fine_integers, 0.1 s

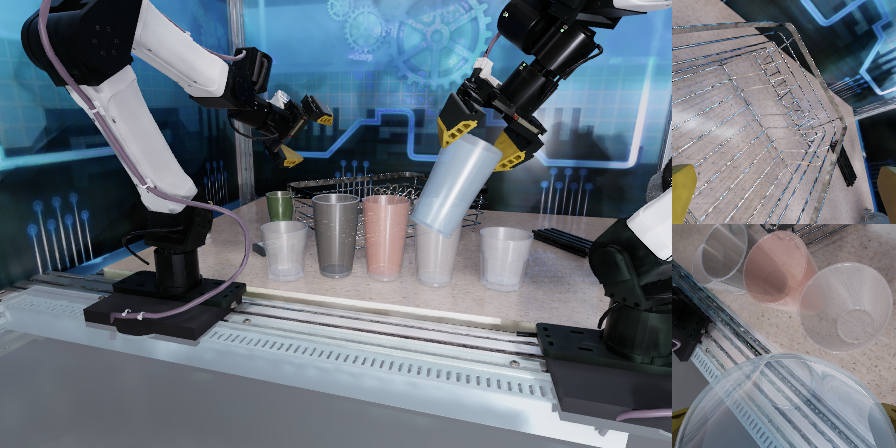R 136 -106 230, 15 61 -78, 56 -70 -44, 80. L 339 205 227, 81 -44 -38, -2 -67 74, 93. Camera -508 -101 294, 92 28 -27, 29 -96 0
13554,-10633,23047,-24252,-6913,-4331,8047,33870,20542,22729,20891,4563,10825,9300

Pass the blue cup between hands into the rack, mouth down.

15921,-8777,26829,-22117,-4716,-4252,3940,34063,18529,24881,19594,4345,9586,9300
